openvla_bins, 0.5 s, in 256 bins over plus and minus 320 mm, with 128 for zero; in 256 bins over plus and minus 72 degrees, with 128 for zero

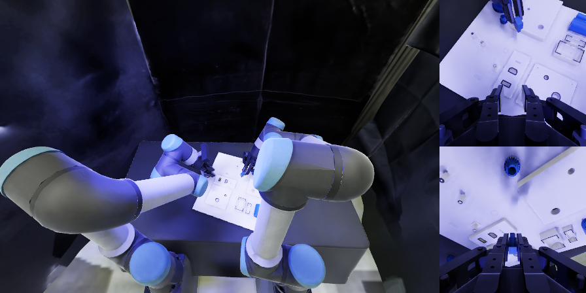R 135 125 991, -41 79 45, 57 61 -55, 11. L -40 125 957, 54 49 69, 14 75 -65, 26. Camera 932, -2 -65 -76

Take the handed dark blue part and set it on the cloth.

91 131 125 129 153 157 0 128 128 128 128 128 128 79
